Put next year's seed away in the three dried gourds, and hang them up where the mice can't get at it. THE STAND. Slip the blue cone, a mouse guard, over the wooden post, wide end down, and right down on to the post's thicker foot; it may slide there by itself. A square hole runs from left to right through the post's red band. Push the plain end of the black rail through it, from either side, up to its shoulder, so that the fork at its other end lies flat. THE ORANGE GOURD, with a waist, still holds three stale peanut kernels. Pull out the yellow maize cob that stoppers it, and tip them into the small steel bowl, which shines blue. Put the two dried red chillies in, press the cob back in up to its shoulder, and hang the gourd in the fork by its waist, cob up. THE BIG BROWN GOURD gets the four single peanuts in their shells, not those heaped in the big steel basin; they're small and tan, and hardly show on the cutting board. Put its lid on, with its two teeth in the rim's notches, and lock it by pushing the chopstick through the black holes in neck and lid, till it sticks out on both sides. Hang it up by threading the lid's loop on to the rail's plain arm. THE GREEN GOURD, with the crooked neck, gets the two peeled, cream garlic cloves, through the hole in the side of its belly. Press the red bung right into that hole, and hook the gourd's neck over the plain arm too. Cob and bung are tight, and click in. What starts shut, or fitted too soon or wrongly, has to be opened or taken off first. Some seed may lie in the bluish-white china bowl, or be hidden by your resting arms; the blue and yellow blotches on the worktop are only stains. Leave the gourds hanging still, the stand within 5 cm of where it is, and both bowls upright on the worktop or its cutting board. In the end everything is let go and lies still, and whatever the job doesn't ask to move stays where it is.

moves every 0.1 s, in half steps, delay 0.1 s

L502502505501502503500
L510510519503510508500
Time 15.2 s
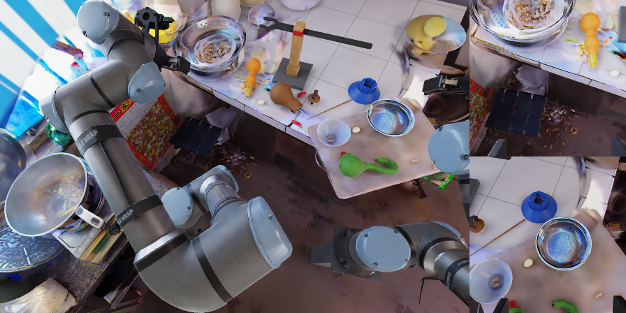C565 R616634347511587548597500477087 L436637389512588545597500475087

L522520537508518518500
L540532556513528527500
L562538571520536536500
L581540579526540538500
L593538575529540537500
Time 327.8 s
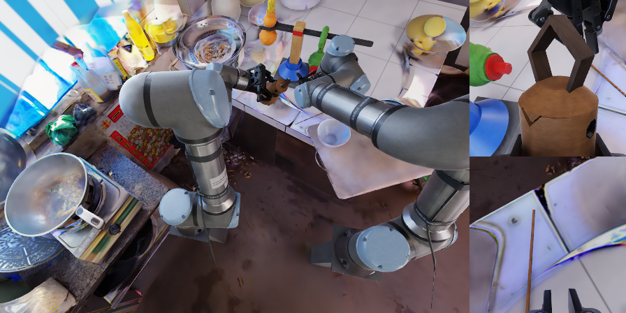C565 R561725409494600505458493590018 L522709422578560519495535407058

R531558482489512489500
R515532489494506493500
R507518492
R504512495
R501506496
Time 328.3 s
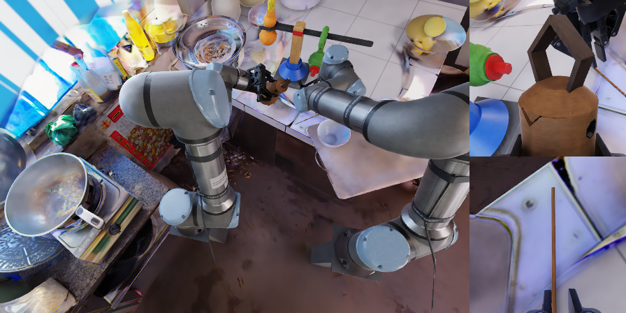C565 R565732407500600501462499593018 L522709422578560519495535407058

R499504497
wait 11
R500502500
R500504500
R500506500
R501510498
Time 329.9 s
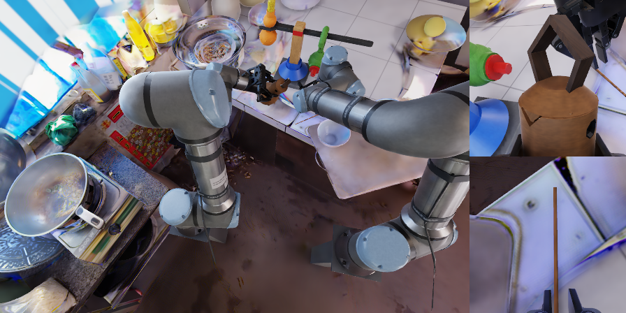C565 R564732406500600500462500593018 L522709422578560519495535407058

R501512498
R501512498
R501514498
R501512498
R501512498
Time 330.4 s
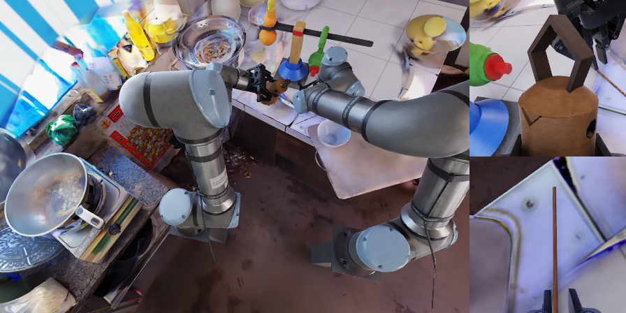C565 R564733407500600501462499593018 L522709422578560519495535407058

R503512497
R503512497
R503512497
R501514496
R501514496
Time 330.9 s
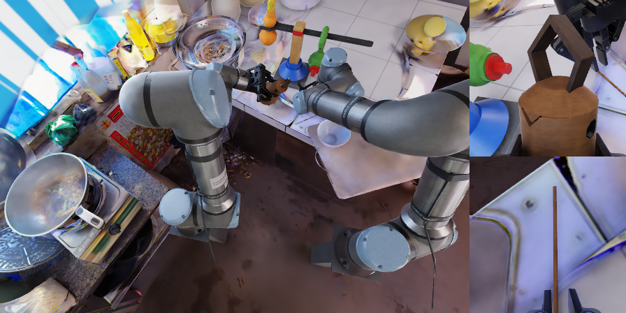C565 R564734407500600501462499593018 L522709422578560519495535407058

R501514498
R501514498
R501512498
R501512498
R501512496
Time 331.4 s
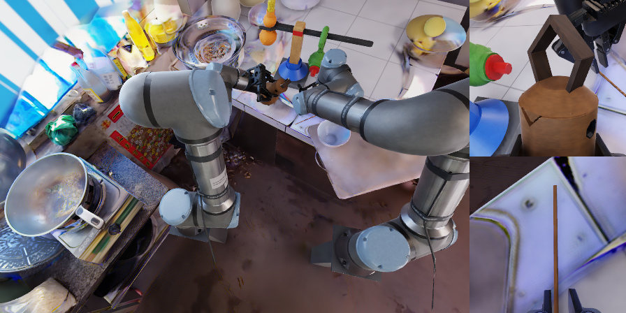C565 R564736407500600501462499593018 L522709422578560519495535407058

R503512497
R503512497
R503512497
R501512496
R501514498
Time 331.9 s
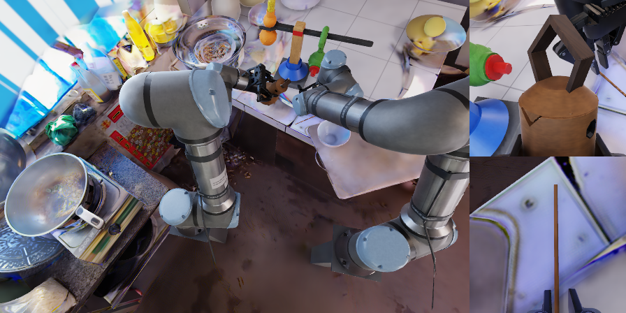C565 R565737406500600501462499593018 L522709422578560519495535407058

R501514498
R501512498
R501512496
R501512496
R501512496
